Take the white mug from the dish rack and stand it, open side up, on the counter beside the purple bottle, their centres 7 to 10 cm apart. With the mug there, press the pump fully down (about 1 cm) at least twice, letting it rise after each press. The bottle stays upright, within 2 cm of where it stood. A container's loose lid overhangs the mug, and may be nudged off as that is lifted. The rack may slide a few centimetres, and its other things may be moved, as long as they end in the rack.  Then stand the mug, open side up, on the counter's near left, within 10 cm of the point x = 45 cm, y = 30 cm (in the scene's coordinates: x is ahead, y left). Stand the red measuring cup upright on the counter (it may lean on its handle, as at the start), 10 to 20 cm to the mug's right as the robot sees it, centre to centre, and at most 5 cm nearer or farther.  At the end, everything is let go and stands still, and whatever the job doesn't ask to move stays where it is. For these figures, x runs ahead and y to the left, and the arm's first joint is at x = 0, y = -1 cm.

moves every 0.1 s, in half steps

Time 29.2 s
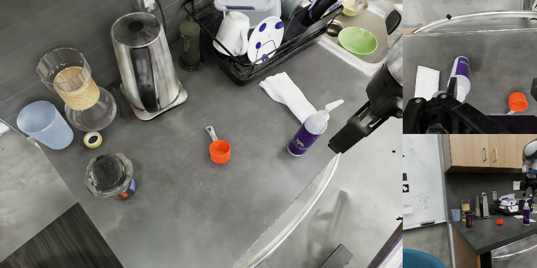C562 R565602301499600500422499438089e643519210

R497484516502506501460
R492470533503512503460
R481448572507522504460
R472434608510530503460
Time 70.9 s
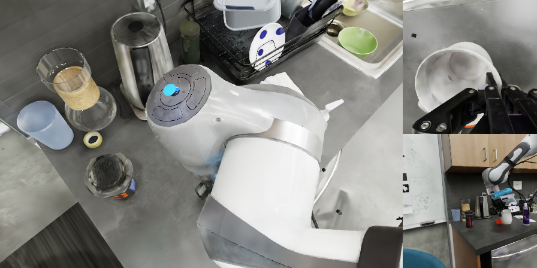C562 R515633287524597502423520440007e600518243

R360496400502462521493
R358500406503462522493
R375506426505464518493
R392510444506468513493
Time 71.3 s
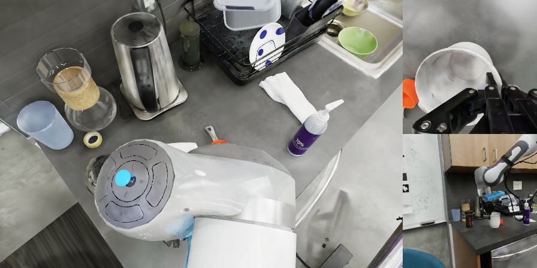C562 R497635272512599508433514427007e595519242

R424518469504476508493
R446526485503484505493
R465524497501490503493
R476520503500494500493
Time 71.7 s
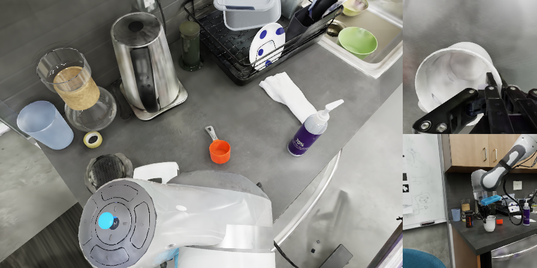C562 R490641268508599510439513422007e591521243

R480512502
R482506503
R482502503
R484498503
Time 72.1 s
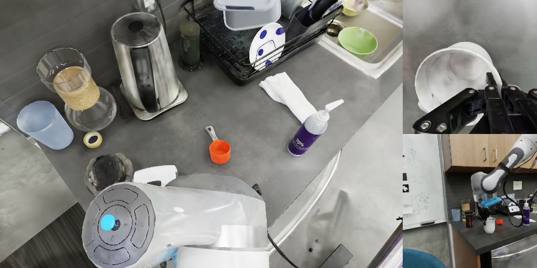C562 R490643268508599510439513421007e589522244

R484498503
R484500503
R485500501
R487500502
R487500502
R487500502
R487500502
R487500502
R489500501
R494500500
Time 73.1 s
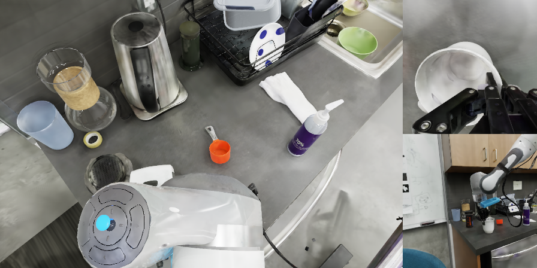C562 R488643269508599510440513421007e588523244

hold
hold
hold
hold
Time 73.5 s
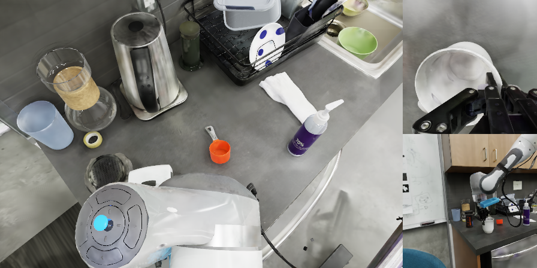C562 R488643269508599510440513421007e588523244

R503500499500500500527
R503500499500500500527
R503498499500500500526
R503498499500500500517
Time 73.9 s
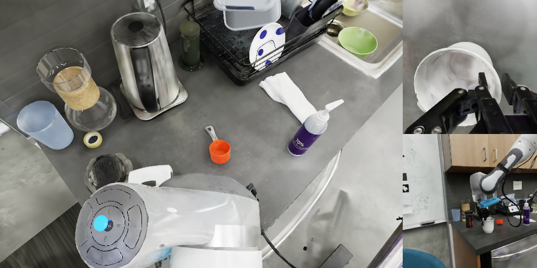C562 R488644269508599510440513421030e587523244

R502496501500500500508
R502496501
R501472498
R497446495
R501418498500504500500
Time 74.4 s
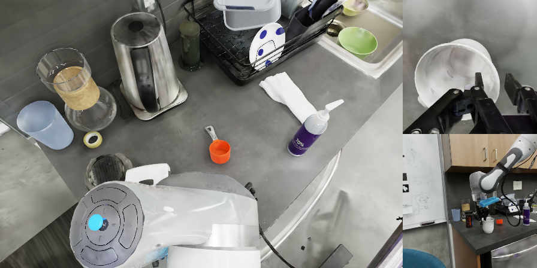C562 R487641269508599511440513421034e588522244

R507396498498508499500
R521408513495514503500
R533430527494520504500
R555470564492528506540
